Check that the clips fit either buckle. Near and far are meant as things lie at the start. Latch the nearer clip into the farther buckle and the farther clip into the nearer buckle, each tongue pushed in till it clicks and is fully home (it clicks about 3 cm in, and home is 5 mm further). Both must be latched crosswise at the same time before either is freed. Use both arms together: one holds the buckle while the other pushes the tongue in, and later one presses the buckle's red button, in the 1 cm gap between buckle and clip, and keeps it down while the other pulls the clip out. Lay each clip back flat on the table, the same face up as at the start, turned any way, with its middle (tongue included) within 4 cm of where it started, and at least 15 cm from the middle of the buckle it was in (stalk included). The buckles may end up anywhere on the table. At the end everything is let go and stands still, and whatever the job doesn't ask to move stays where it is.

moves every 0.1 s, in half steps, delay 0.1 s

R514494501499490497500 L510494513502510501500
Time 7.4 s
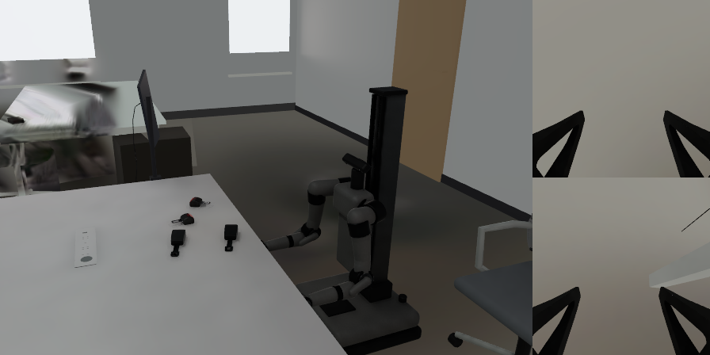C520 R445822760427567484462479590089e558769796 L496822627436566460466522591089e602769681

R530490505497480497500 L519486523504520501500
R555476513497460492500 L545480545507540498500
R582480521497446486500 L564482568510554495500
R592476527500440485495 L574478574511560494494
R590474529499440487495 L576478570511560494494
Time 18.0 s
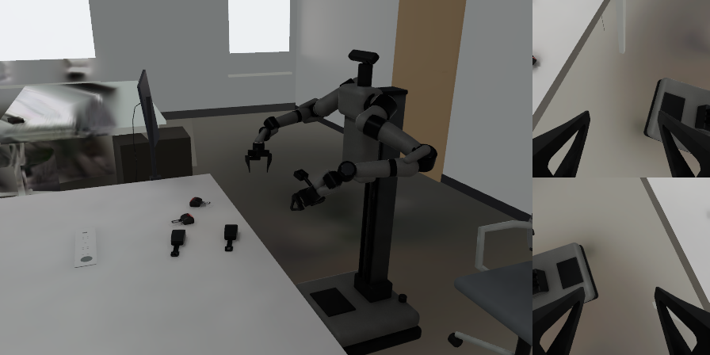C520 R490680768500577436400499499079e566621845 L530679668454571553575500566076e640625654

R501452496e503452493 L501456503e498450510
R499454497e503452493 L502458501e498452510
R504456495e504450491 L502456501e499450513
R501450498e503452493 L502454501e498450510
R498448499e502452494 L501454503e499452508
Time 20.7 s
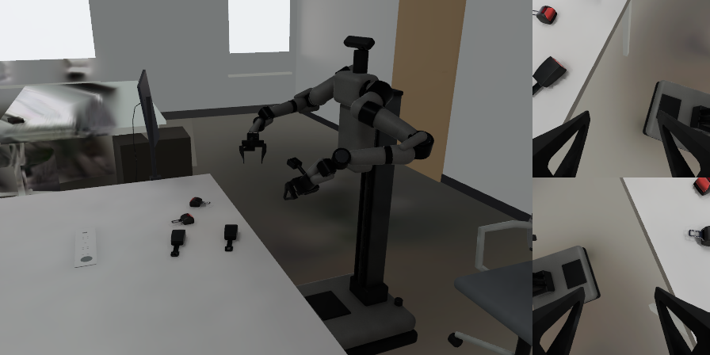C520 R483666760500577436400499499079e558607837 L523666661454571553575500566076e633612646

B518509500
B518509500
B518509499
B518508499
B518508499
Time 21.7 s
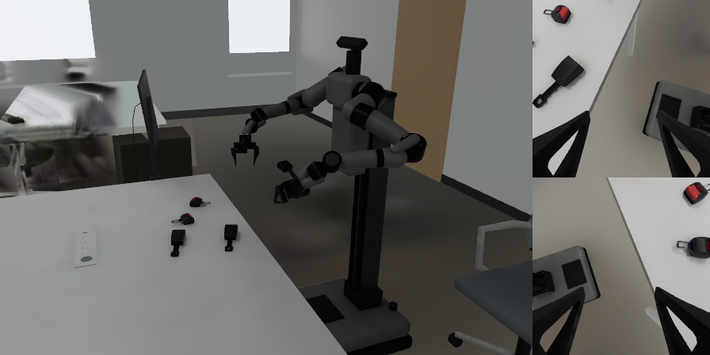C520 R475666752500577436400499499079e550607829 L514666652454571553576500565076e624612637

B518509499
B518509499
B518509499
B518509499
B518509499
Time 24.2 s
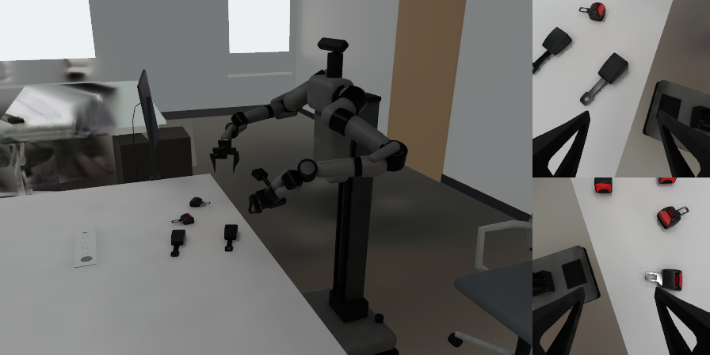C520 R453666730499577436400499500079e529607806 L491666630454571554576500565076e601612614

B518509499
B518509499
B518509499
B518508499
B518509499
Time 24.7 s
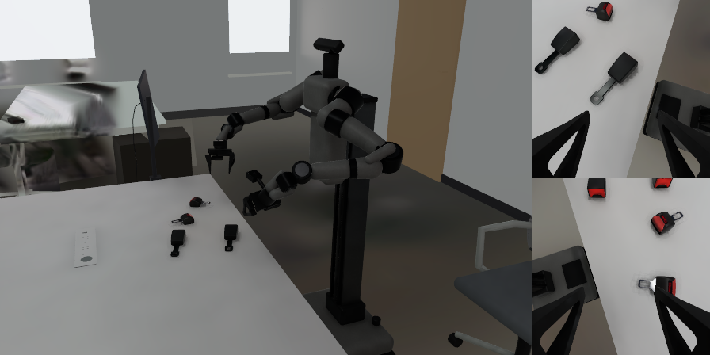C520 R448666726499577436400499500079e525607802 L486666626454571554576500565076e597612610

B518509499
B518509499
B518509500
B518509500
B518509499
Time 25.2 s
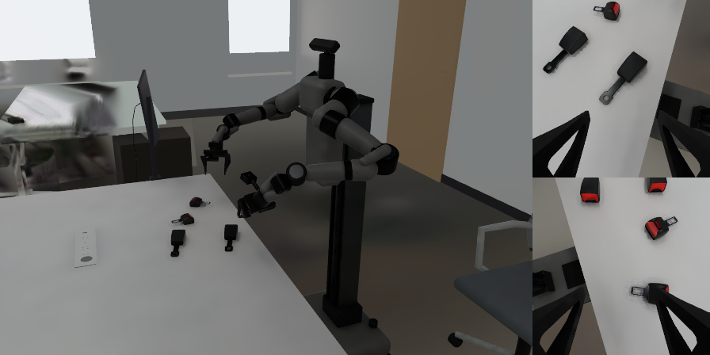C520 R444666722499577436400499500079e520607798 L482666622454571554576500565076e592612605

B518509499
B518509499
B518509499
B518509500
B518509500
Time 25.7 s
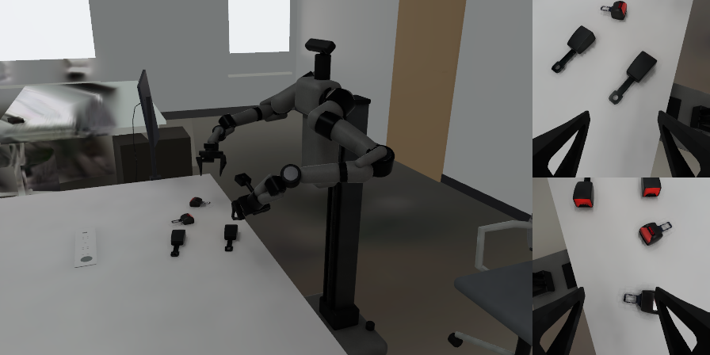C520 R440666717499577436400499500079e516607793 L477666617455571554576500564076e587612601

B518509499
B518509499
B518509499
B518509499
B518509499
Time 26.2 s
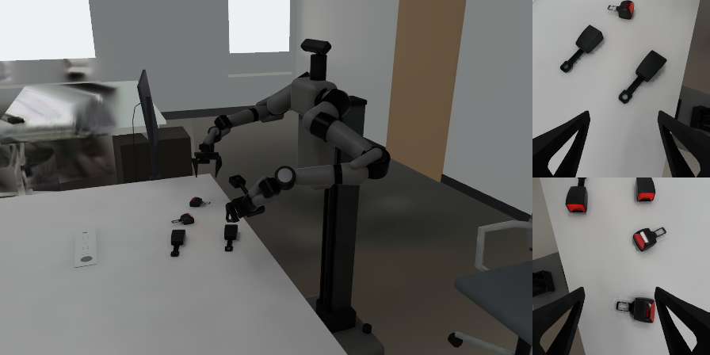C520 R435666713499577436400499501079e512607789 L473666613455571554577500564076e583612597

B518509499
B518508499
B518508499
B518509500
B518509499
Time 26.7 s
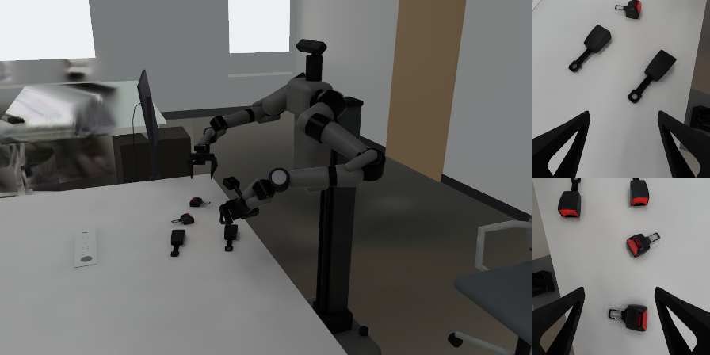C520 R431666709499577436400499501079e508607785 L468666609455571554577500564076e578612592

B519509499
B519509499
B519509499
B518509499
B518509500
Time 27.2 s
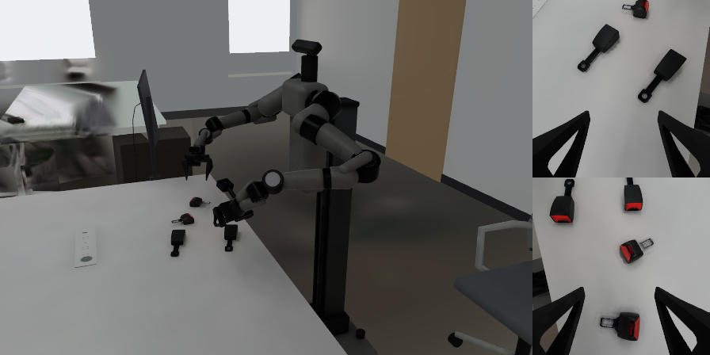C520 R426666705499577436400499501079e503607780 L463666604455571554577500564076e573612588

B518509500
B518509499
B518509499
B518509499
B518509499
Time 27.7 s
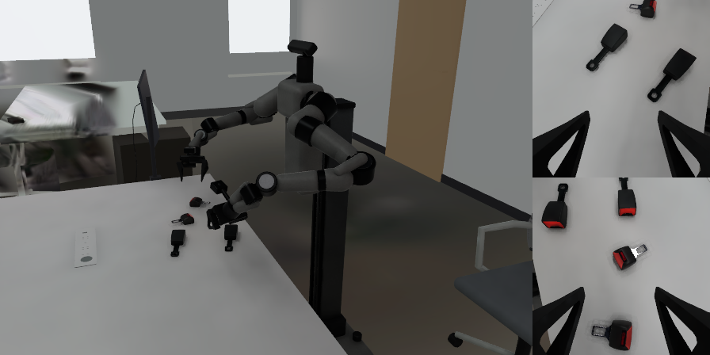C520 R422666701499577436400499501079e499607776 L459666600455571554577500564076e569612583

B514507500
B509505500
B505503500
hold
hold
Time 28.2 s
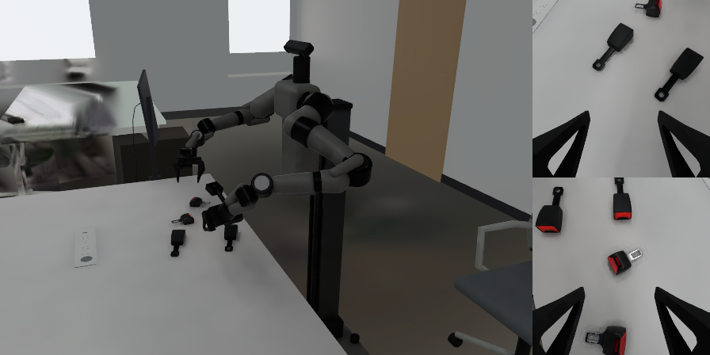C520 R419666698499577436400499501079e496607773 L456666597455571554577500564076e565612580

hold
R506508513504498499488 L486506516499508497500
R510518525511498498488 L472514530496514494500
R523538549524496498472 L439522550486528493500
R530550564534494500479 L410526561479536494500
R538558571537492498467 L395526577478542496500
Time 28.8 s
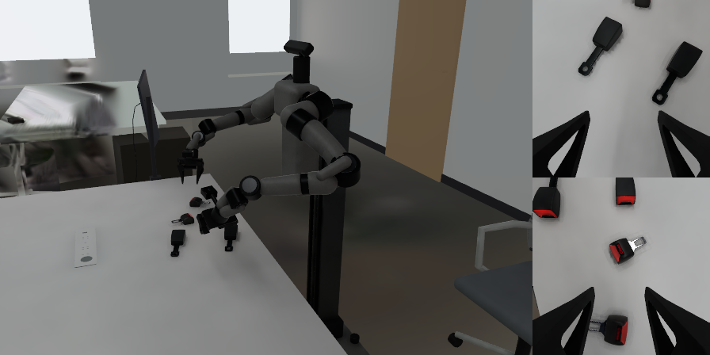C520 R421671704499583444400499499050e498606774 L451674606468576556585497552076e554612579

R542560571537492498479 L386518580479542499500
R538558571534494500474 L392524582481542499500
R539558569532494499487 L395530590481542499500
R538554565527494497492 L404530584483534500500
R533548561520496499500e541524498 L413528581487528500500
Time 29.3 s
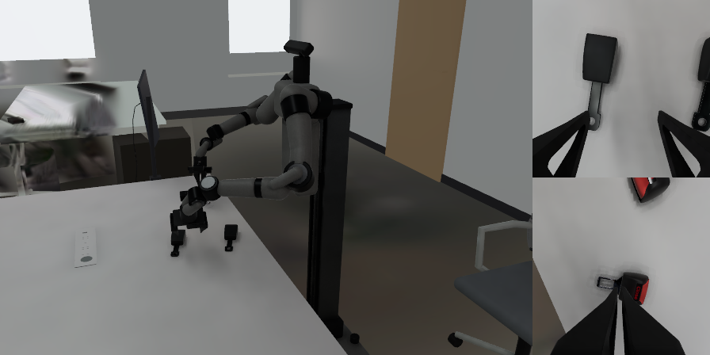C520 R429685721501596471400499494005e503606776 L429686625492587548598498520076e522620589

R522534546513498500500e541530493 L436518560493518502500
R515522529504502499500 L459510543497510501500
R504506512 L480500520
R501502509 L494500504
R500500506
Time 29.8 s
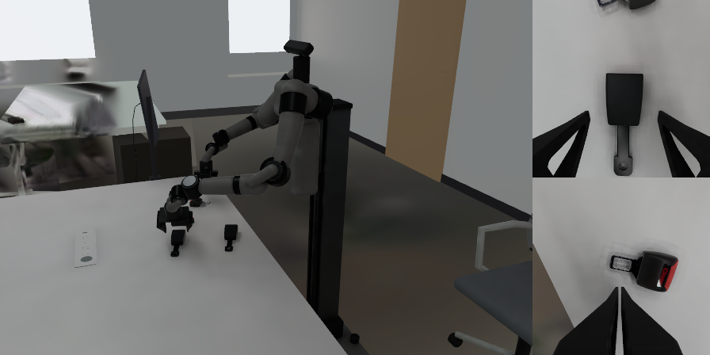C520 R434691729502598478400500492003e509609775 L417691636497589545600499508076e506620600

R498498506
R498498506
R498498506
R499498504
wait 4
R499512502
R499528504
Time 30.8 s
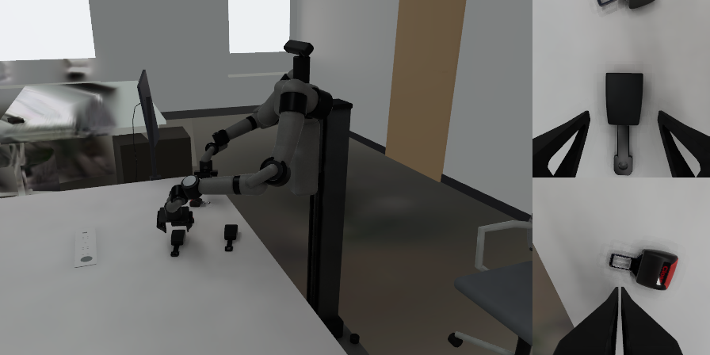C520 R434692730502598479400500493003e509609775 L417691636497589545600499508076e506620600

R499540502
R496536499e485508495
R492524499e490512492
R492518497
R497510478
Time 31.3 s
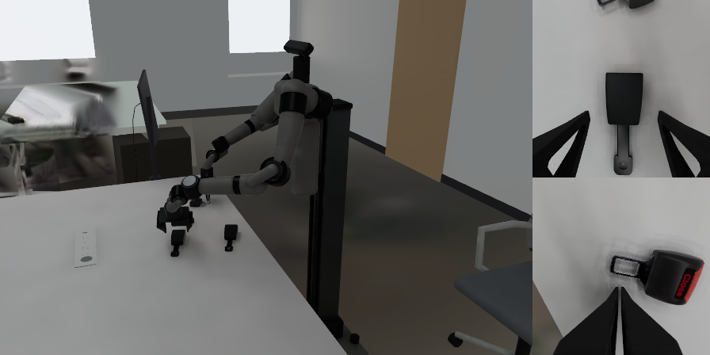C520 R435701730503598479400501492003e506610774 L417691636497589545600499508076e506620600

R503502456
R496496446
R488492445
R500500500500500500500 B500500500
R500500500500500500500
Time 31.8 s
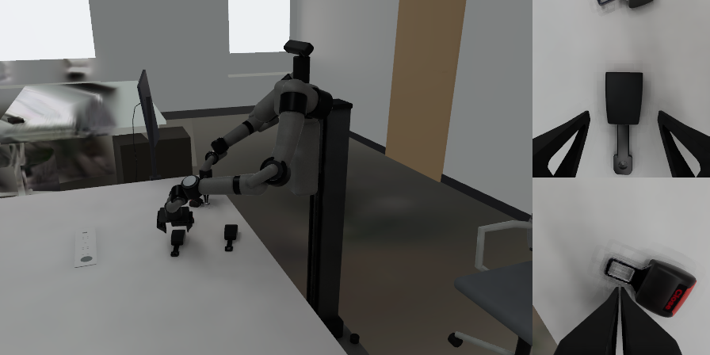C520 R434701726501598480400500493003e504610774 L417691636497589545600499508076e506620600

R492494505
R489492507
R501498496
R503500497
R503500497
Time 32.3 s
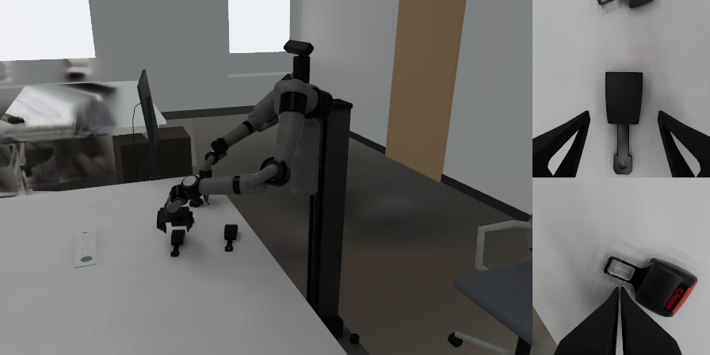C520 R433701727501598481400500493003e503610774 L417691636497589545600499508076e506620600

R506498489
R509498482498498499500
R507498475
R502496475
R497494473
R494494470
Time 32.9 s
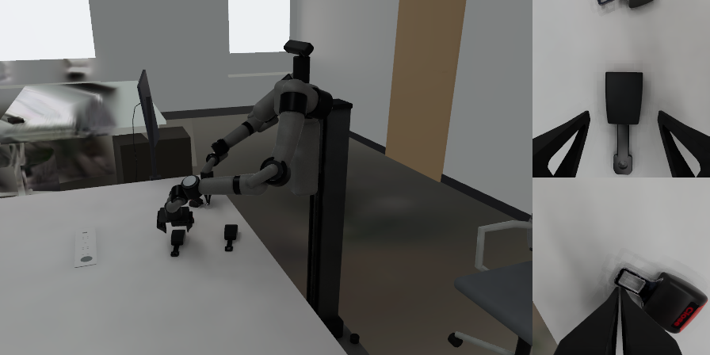C520 R436702723503598479400502492003e502611773 L417691636497589545600499508076e506620600

R487492466
R478490462
R469490463
R465490466
R463492474
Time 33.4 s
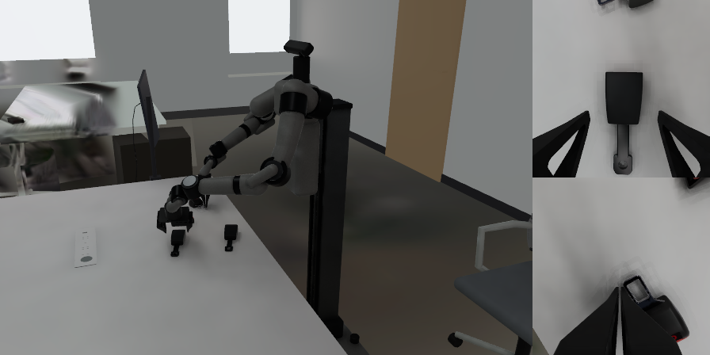C520 R433702714502598479400501491003e498613771 L417691636497589545600499508076e506620600

R460492475
R459494479
R460494481
R474486489
R489478494
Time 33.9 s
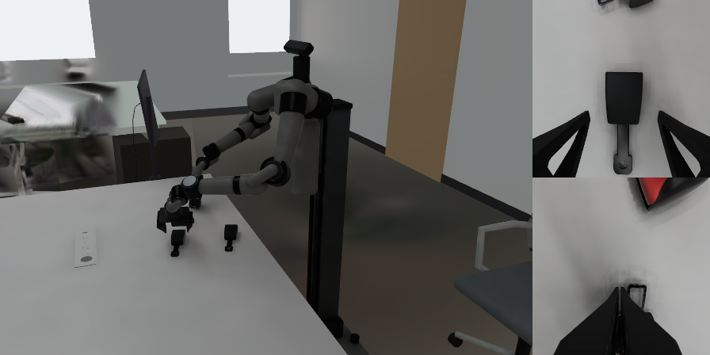C520 R425701709502598480400500491003e493616766 L417691636497589545600499508076e506620600

R500456500498502499534
R499434502497500501534
R495446519477500498540e509452535
R499470532458500493524e528468534
R497500550451502493520
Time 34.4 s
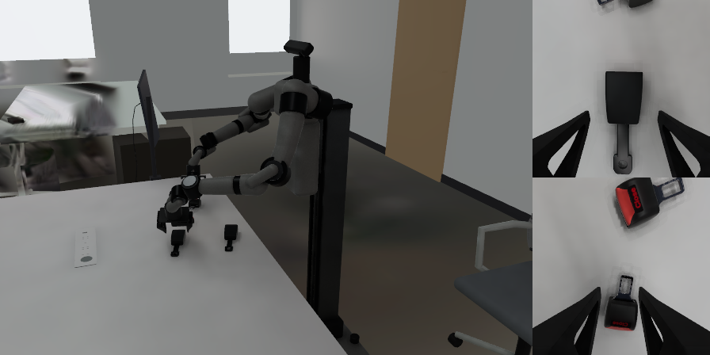C520 R422688709501594467400498491048e493612769 L417691636497589545600499508076e506620599

R507518545450500490510
R507520539446502491512
R495508537445502493508
R488502532449502494510
R482496525452502498506
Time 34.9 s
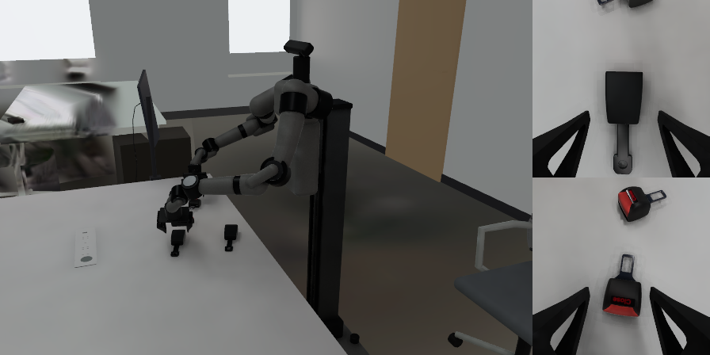C520 R422692721507571429400501492069e499616769 L417691636497589545600499508076e506620599

R480492514466502500506
R485494505478502501500
R491490495489500502500
R494494498
R499496496
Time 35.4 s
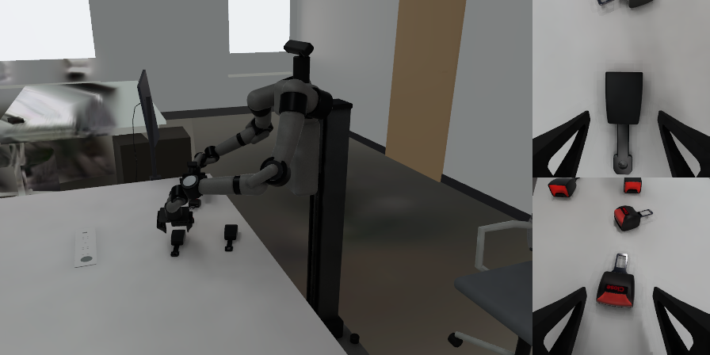C520 R420691725506554416400500493075e495623762 L417691636497589545600499508076e506620600

R499496496
R499496496
R499496497
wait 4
R505506491500510500500 L499508502
R510514484501520498500 L499518504
R514528484501520498500 L499528508
R516538491501516496500 L497530514
R505532491501508498500 L500534513
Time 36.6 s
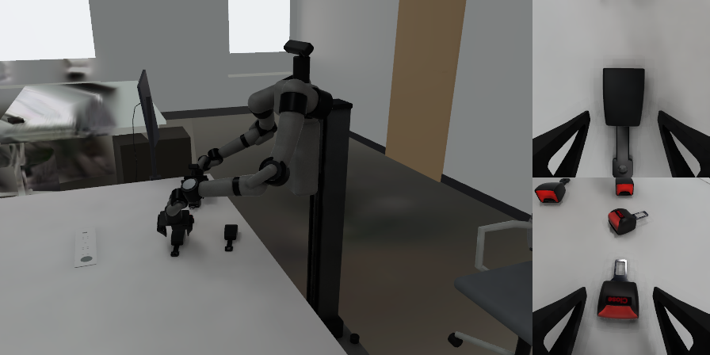C520 R421694721498553415400500503075e499624763 L418695636497590543600499508076e505621601

R502528490 L501532509
R499520496502502501493 L500520506502500501492
R496512499502502501493 L498512506502502501492
R497506501502500501461 L497504503501500503461
R499504502502500501466 L497500503501500503466
